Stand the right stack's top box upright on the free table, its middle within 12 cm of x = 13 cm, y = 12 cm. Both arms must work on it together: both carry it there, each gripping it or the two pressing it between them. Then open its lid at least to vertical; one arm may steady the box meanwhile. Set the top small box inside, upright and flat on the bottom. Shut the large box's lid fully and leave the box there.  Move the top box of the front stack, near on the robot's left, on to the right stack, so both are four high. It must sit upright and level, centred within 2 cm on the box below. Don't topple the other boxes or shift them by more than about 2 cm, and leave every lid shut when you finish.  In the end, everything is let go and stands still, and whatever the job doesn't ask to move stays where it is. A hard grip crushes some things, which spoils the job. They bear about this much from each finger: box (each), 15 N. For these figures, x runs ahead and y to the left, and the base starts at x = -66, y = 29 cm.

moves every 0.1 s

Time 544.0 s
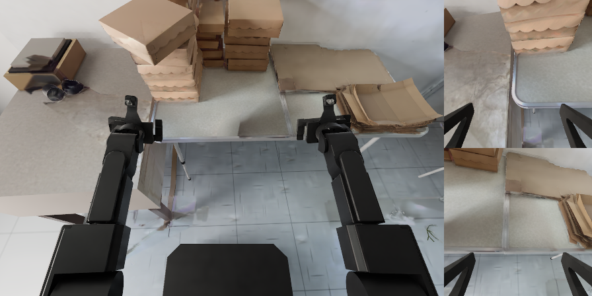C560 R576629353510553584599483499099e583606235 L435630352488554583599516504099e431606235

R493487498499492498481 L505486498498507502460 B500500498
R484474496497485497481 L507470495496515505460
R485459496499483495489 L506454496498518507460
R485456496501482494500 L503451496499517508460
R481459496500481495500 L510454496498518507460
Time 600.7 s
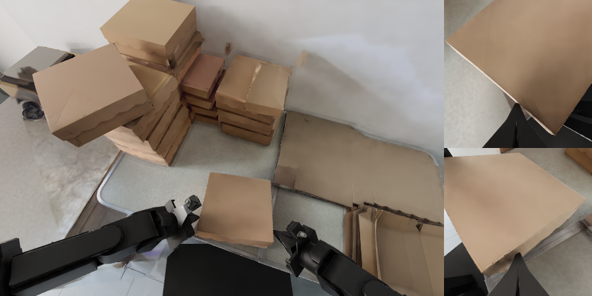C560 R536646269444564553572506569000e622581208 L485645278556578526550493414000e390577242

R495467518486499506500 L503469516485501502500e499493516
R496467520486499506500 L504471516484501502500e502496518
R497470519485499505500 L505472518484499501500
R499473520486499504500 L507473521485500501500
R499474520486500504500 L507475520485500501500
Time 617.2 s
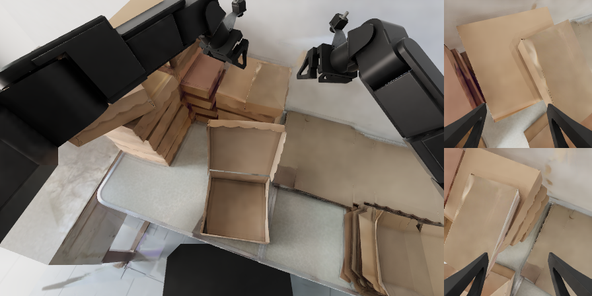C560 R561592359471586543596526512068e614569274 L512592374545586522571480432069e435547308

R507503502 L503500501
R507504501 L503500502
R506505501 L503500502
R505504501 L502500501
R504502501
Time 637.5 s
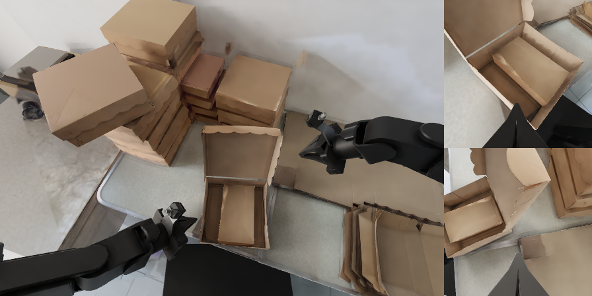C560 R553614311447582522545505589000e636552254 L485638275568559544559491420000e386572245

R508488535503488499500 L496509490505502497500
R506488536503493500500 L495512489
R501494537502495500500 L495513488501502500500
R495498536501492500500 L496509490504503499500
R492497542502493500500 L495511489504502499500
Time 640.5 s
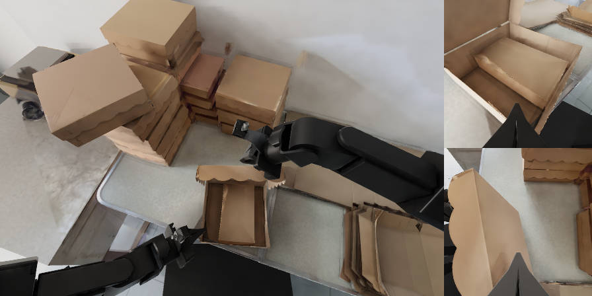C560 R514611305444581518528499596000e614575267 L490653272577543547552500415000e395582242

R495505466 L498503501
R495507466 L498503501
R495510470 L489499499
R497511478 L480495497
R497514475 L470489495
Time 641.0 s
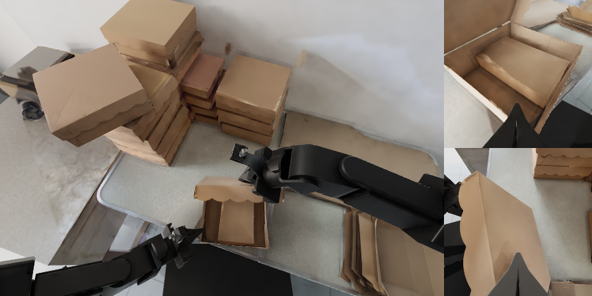C560 R512614293444581518528498596000e615579260 L487653271577543547552500415000e393580242

R497516473 L460485493
R496517473 L465477496499500501500
R497520471 L474471500498500501500
R497524470e497513478 L486464507498500501500
R497527470e497513477 L493462513498500503500
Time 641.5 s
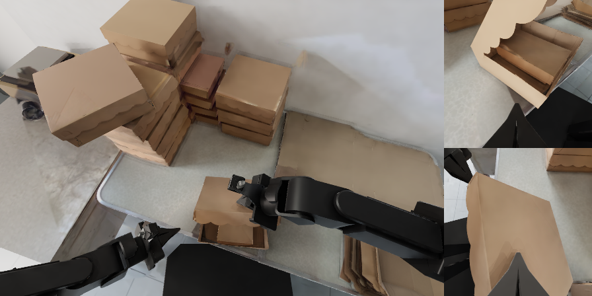C560 R511623281443580518528498596000e615583252 L472645271573551546553499415000e382567241

R497531473 L501458522499500502500
R496533478 L505456523499500502500e489480502
R498539480497500498500 L506458521499500503500e490481502
R499542482497500498500 L506458520498500502500
R499542485498500498500 L506458520498501503500
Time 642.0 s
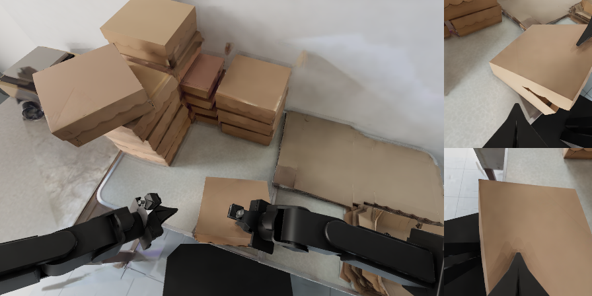C560 R511637272443580518527498596000e614587244 L472631282567561542554498416000e378559244

R497543487498500498500 L504457523500500503500
R496536490 L506457520500501503500
R497531493 L507459518499502504500
R497522496 L509457518499503503500
R496518495 L510457516499503503500
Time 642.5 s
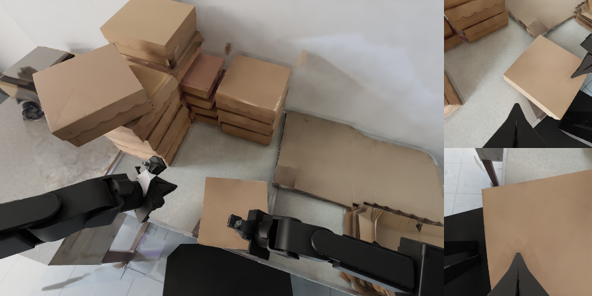C560 R511649270444581518528498596000e612589242 L474616292561570537554498416000e377553250

R495511495 L512457513500504504500
R496507496 L515457511500505504500
R497498498 L518457510500505503500e505500514
R498490498 L520457510500506502500e508503517
R500476500 L520458509499506502500
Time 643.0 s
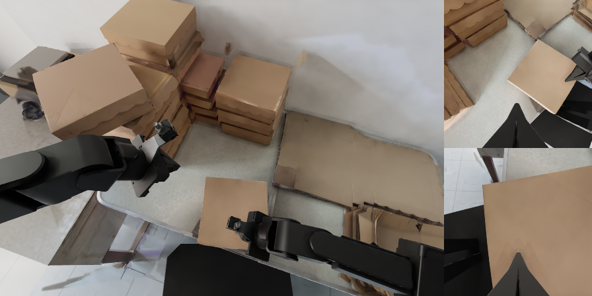C560 R511649268445582516527499596000e612589242 L478600297554579529549498413000e379551258

R499462501 L517458511501506503500
R509454510501503503500 L518458510501506503500
R515450517502507504500e521484493 L516460508500505504500
R521451524503510506500e524481490 L516460511500506504500
R524454527504513507500 L516461513500507503500
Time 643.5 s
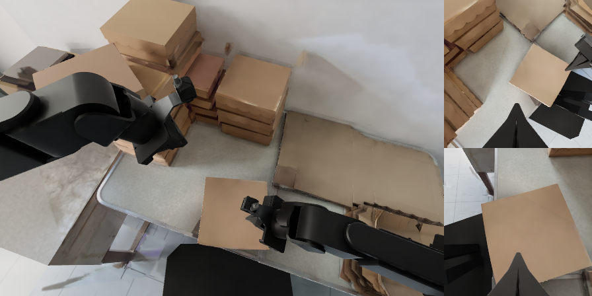C560 R519628275443579525538498593000e620583240 L484583302548585520541498409000e386549271

R525466520502511505500 L511469518501506503500
R521470517501509505500 L506477520501505502500
R518474517502509505500 L503483520500504502500
R518474517502509505500 L502485522501504502500
R518474516501508504500 L502486524501506502500e506476517
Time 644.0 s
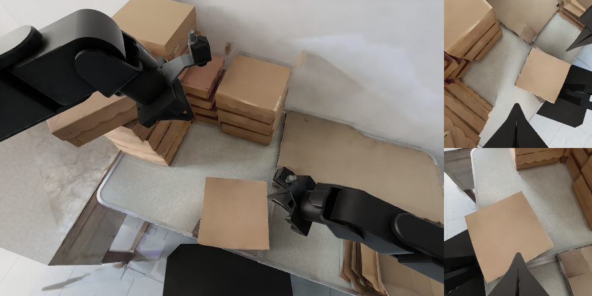C560 R530614285443573537554499584000e629574236 L488573311547587514530499405000e391543281

R517473517502508504500 L501487524500505502500e505472516
R514470517503507504500 L497491526501505504500
R512469516503507504500 L500495523499506502500
R511468516503506504500 L501496523499506502500
R510467515503505504500 L499493525500505502500e508477514
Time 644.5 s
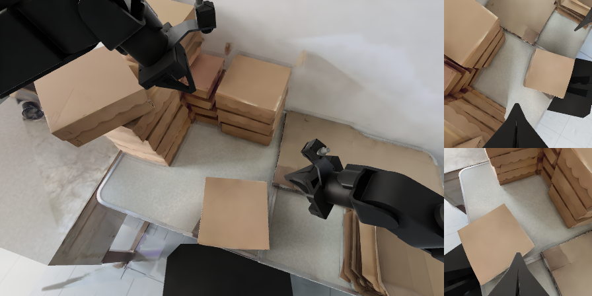C560 R537601292444569546564500577000e634567235 L488567322546588509519500402000e394534288

R510466516503505503500e504493499 L499492524499505502500e508473514
R508465517504505503500e503496501 L497493523500505503500
R503475513504503503500 L500498515499502502500
R501481509502502502500 L500501511499502502500
R504482510501503502500 L499499509499504501500e505482506
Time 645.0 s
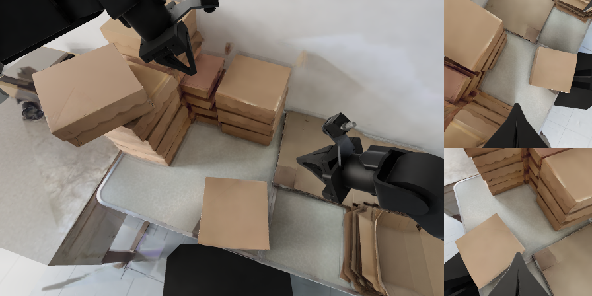C560 R541590297446566552570500572000e635565235 L489564330544589504511499401000e398527293

R504480510503502503500 L500497511500503501500e505479506
R503484508502501502500 L497498510501501503500
R502488507502501501500 L500501505500501501500
R501488507 L500503503499502501500
R501489506501501501500 L500501503e503487503
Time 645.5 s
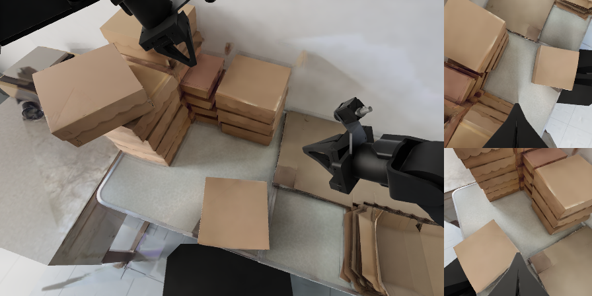C560 R543585299446564555571500570000e636563235 L489563334543590503508500400000e400522295

R502489506e498504500 L500500504499502501500e504484503
R501489506502501502500e498504499 L498499504
R499491505502502503500 L499501504
R497496500 L500503500
R497497500 L500502498
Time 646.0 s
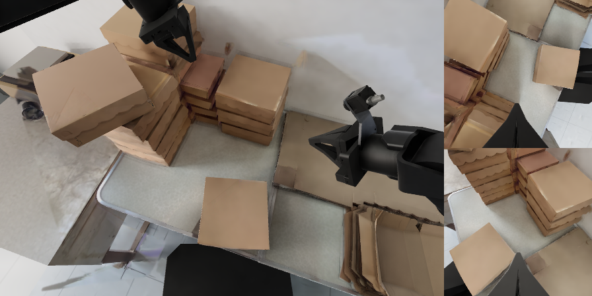C560 R544581302447562558573498568000e636563235 L488562336542591502507500400000e402518296

R497499500 L500502498
R497499500 L500502497
R497499500 L500502497
R497499500 L500502498
R497499500 L500501498
R497499501
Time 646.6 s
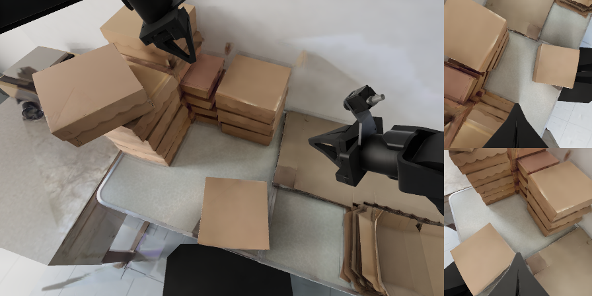C560 R544581302447562558573498569000e636563235 L488563336542591502507499400000e401518296

R498500500
R499500500
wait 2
B502504497
B504508495
B507512492
B508516492
B509518492
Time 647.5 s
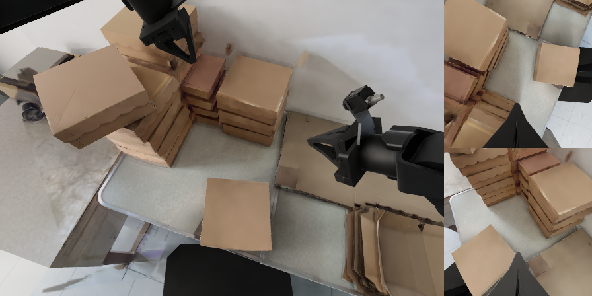C561 R541581301446562557572499570000e635563237 L485563335542591503508499400000e399518294

B510518491
B510518491
B510518491
B510518491
B509518491
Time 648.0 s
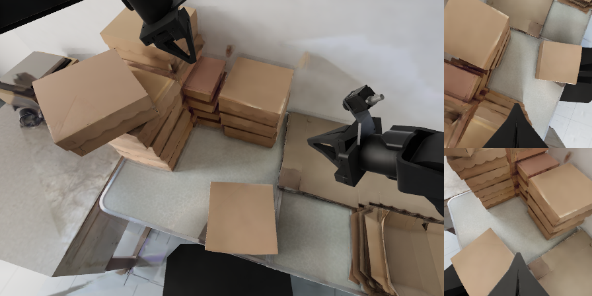C560 R542583300447562558573499569000e635564234 L487564334542591502506499400000e400519295

B509518491
B509518491
B510518491
B510518491
B510518491
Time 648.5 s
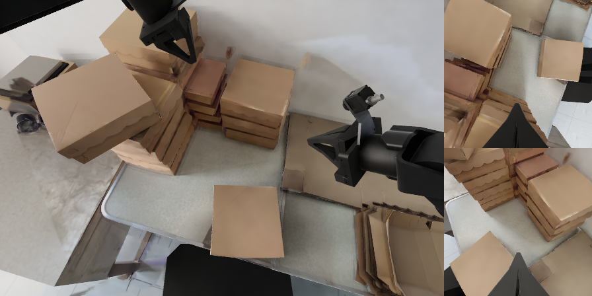C560 R541583301447562558573499568000e633564234 L486564336542591501505499400000e399519297

B510519491
B509519491
B509519491
B509518491
B510518491
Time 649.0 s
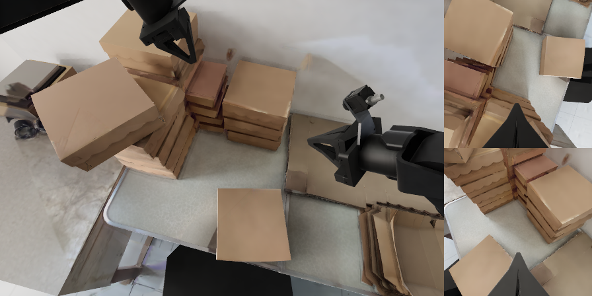C560 R544578302446562557572499570000e638560237 L488559335542591502508499400000e402515294

B510518491
B510518491
B510518491
B509518491
B509518491
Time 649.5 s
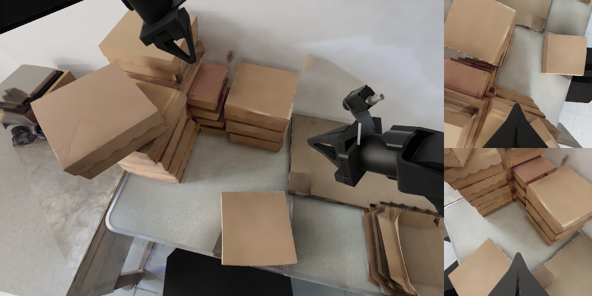C560 R539582302447562558573499568000e631563234 L484563336542591501505499400000e397518298

B509518491
B510518491
B510518491
B510518491
B510519491
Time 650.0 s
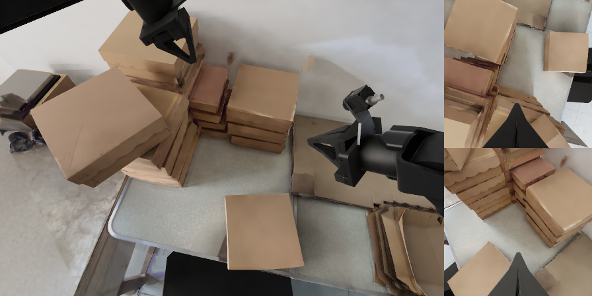C559 R543582304446562557572499569000e636564238 L488564338542591502507499400000e401519297

B509519491
B509519491
B509518491
B510518491
B510518491
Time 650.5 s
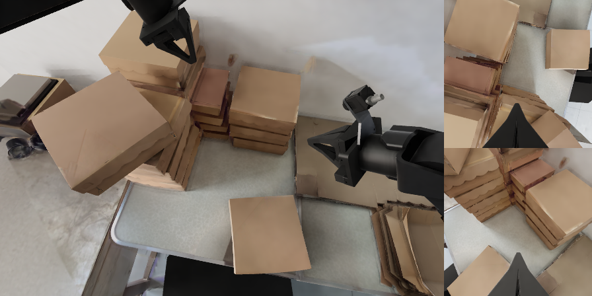C560 R542582306446562557572499569000e635564240 L486563340542591502507499400000e400518300

B510518491
B510518491
B509518491
B509518491
B509518491
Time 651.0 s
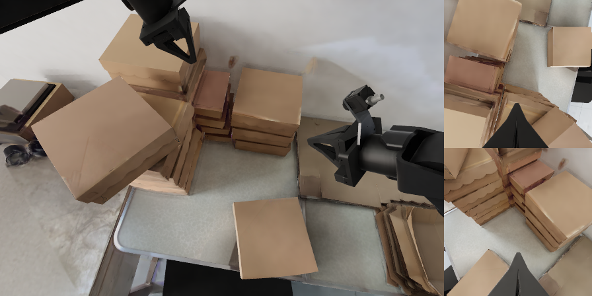C560 R542583301446562557572499570000e636565236 L486565335542591502507499400000e400520294

B509519491
B510519491
B507514494
B505509496
B503505498
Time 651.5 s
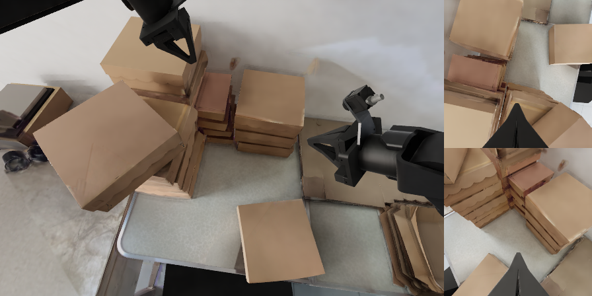C560 R537585300446562557573499569000e630567234 L482566335542591502506499400000e395521295

hold
hold
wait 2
R486500495500500500530 L486500498500502500500
R472500491500499500530 L472501497
R457494486501497503524 L462501499499500499500
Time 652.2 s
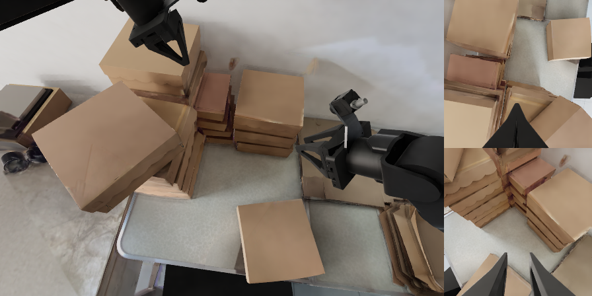C559 R538582299447564556573499569027e631570238 L482562331542591501503500400000e398517289

R458491486502497503505 L460501499
R459492486502497502500 L462502499499499499500
R462494486502497502500e458538511 L463502500499499499500
R461493486502497503500e455536509 L462502501499499499500e483493481
R462495486 L461502501499499499500e484493481
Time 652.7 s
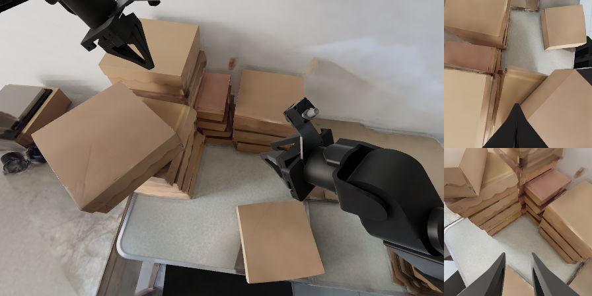C559 R521580294446562557571498570029e612588245 L465562328543590499499499400000e389515279

R461497484 L459503501498498500500
R462496485 L460501502499498499500
R463498486 L460502501499499500500
R463500486 L460502501
R463504487499499501500 L460502501499498499500
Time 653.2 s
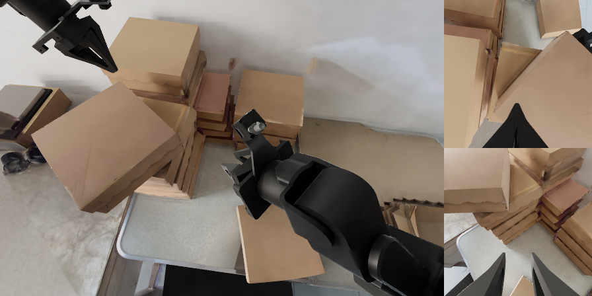C559 R503577287443559558571499571029e589600247 L448562326544590496495498400000e383514271

R463506487 L460502500499499499500
R464506486 L460503501
R463504486499498499500 L460504500498498500500
R464505487 L460504499498499499500
R466505488 L461504501
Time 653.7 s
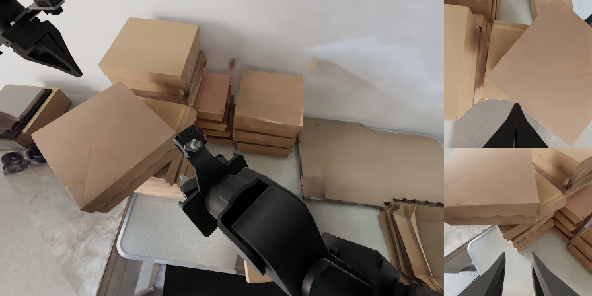C559 R486577281442558557570499572029e569605245 L432563324546589493491497400000e380513266

R477506491e474506484 L472502503500497500500
R481506493e480505484 L480507502
R484505495 L486511501e499503498
R483504495500500500500 L486513501
R486505494 L487512500
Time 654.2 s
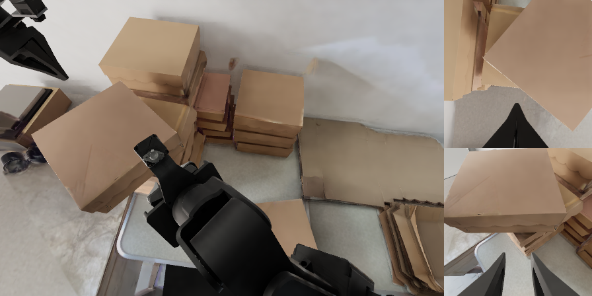C559 R478577278441558556569500572029e558607241 L425566324544589494492498400000e379513264

R490506495 L489512500498498499500
R490504496 L490509500
R491503497e488502488 L491507501
R491505496e489502487 L492508501
R492505496 L492508501
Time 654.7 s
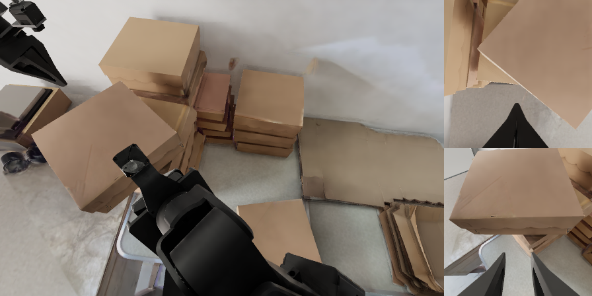C559 R473577276441558556568500573029e554608237 L422569324545589493491497400000e379516264

R494504499 L492507501
R496503499 L494505501
R498504499 L496504501
R499504499 L497503501
R499504499 L497503501
R499504499 L497503500
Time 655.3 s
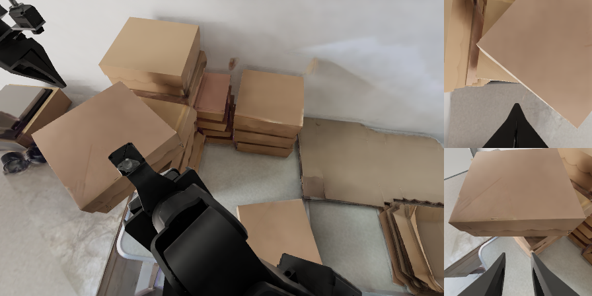C559 R472578276441558556569500572029e553608237 L421570324545589493492496400000e379517264

R499504499 L497503500
R499503499 L498502500
L498500500
hold
hold
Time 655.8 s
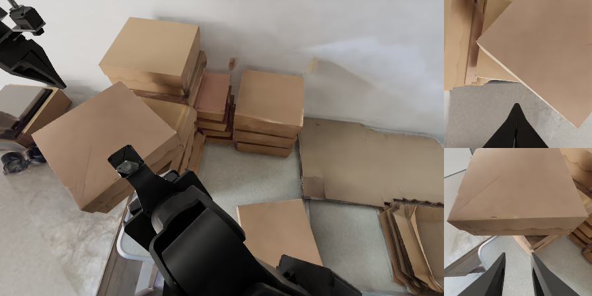C559 R472578276442559556569499572029e553608236 L421571324545589493493496400000e379518264

hold
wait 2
R497513502 L500511500
R493526505 L500522499
R493540505498500497500 L501530497
R495545505498500496500 L503529498
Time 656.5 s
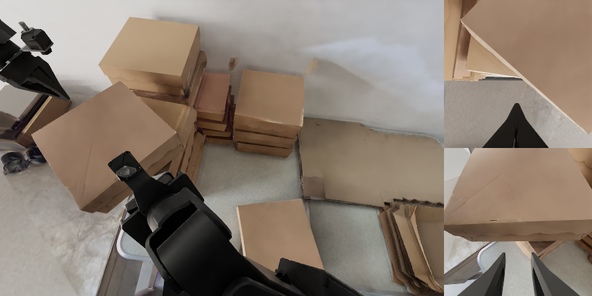C559 R468585278440556558569500572029e554608234 L418579322544590494495496400000e378523262

R498537504498500497500 L506519501
R500528502498500497500 L507513501500502498500e503500505
R501516503 L506505501e501495504
R501510504 L508498499
R498505507 L510496497
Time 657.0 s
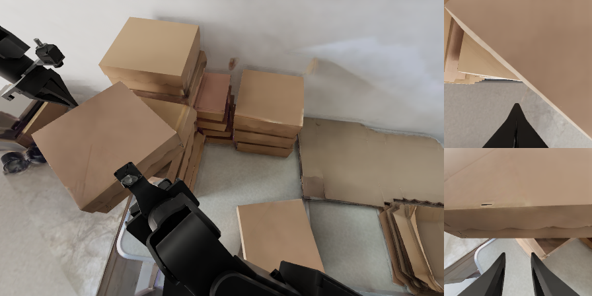C559 R465593278441558556569499572029e556608233 L420584322546589494495496400000e378525262

R495502510 L512497493
R495501512e497497518 L510497491
R493497514e495497521 L508497492
R493496513 L509498492
R493499508 L510498493
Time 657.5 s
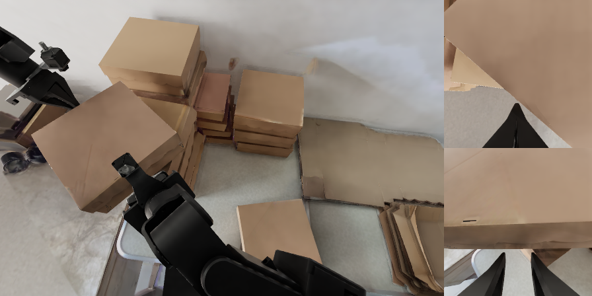C559 R463594282442559556570500572029e555608238 L423584320546589494495496400000e377523261

R494499507 L509498494e499490499
R494498510 L508498494e499489500
R492498512500499500500e497495521 L507497493501503501500
R491498513e497494524 L510498491
R495498513 L510499491499503500500
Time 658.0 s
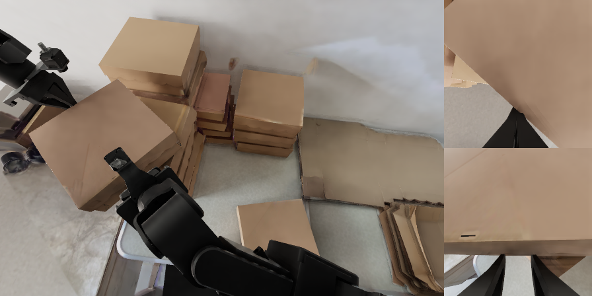C559 R460595284442560555568500573029e553607242 L422583319544590497498498400000e376520259

R497498509 L513500490499505499500
R498498507 L515502491498506499500
R498498507 L514502492498506498500
R498494506 L514498491498506498500
R498490505 L514494490499505498500
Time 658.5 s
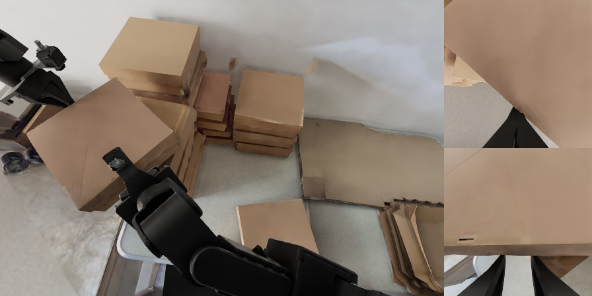C559 R460595284442561554568500573029e552606243 L423582319544590497498498400000e376519258

R498481503 L514487488499505499500
R498472502503500502500 L512482486498506499500
R498466503504500503500e490494519 L511481486499506499500
R498461503504500504500e489493521 L509484488499505500500
R497468504505499505500 L509491489499504500500e500488500
